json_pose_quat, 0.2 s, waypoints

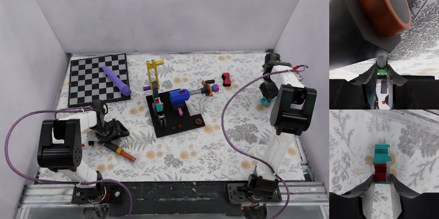R 419 -443 63, 14 -48 -87, -96 -29 1, 24. L 266 222 15, 10 -31 -95, 94 34 -1, 16. Camera -181 24 963, 51 2 -86, 0 -100 -2
{"right": {"position": [0.419, -0.443, 0.063], "rotation": [0.157, 0.776, -0.575, 0.206], "gripper": 0.024}, "left": {"position": [0.266, 0.222, 0.015], "rotation": [0.131, 0.564, 0.809, -0.100], "gripper": 0.016}}

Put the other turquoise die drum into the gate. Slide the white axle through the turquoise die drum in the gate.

{"right": {"position": [0.419, -0.443, 0.108], "rotation": [0.154, 0.775, -0.577, 0.205], "gripper": 0.009}, "left": {"position": [0.265, 0.222, 0.058], "rotation": [0.126, 0.569, 0.807, -0.096], "gripper": 0.004}}
